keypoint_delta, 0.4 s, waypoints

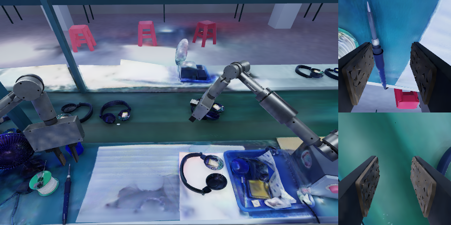R 118 551 567, -33 92 20, 46 -3 89, 32. L -373 536 323, 8 96 -26, 95 0 31, 36. Base. Camera 623, 0 68 74, 100 0 0

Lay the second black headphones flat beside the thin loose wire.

R524521568513501539539503506 L501500500503502501494501498 B500500500
